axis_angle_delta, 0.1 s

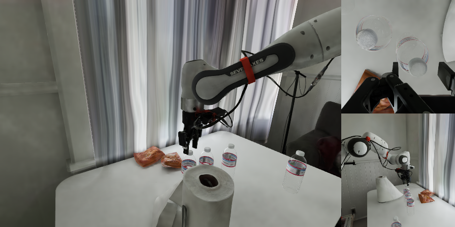R 627 205 206, -3 -1 -100, -26 97 0, 60. Camera 185 624 547, 78 -55 -30, -58 -82 2

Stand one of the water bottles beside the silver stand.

position: 0.2 0.0 -1.3; rotation: 0.17 -0.99 0.00 1.4; gripper: 6.0
